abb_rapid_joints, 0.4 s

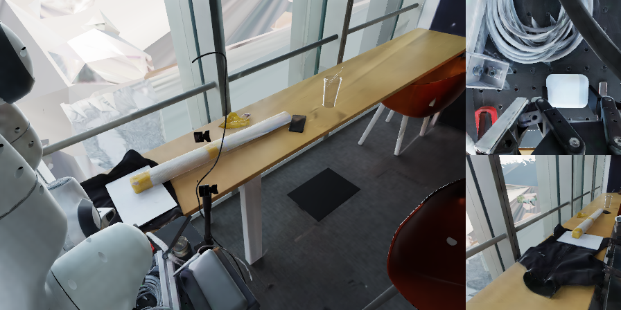R joints 13 7 -13 -171 7 167 -8, 238 -10 88, -23 0 -97, -3 100 1, 52. Camera -299 -121 863, 65 -39 -66, -57 -82 -7
MoveAbsJ [13.3,7.4,-12.8,-171.4,6.9,167.1,-8.4], vmax, fine, tool0;
g_MoveTo 52.3;

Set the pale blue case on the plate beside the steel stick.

MoveAbsJ [12.3,9.8,-12.4,-168.6,8.3,167.7,-9.3], vmax, fine, tool0;
g_MoveTo 12.0;
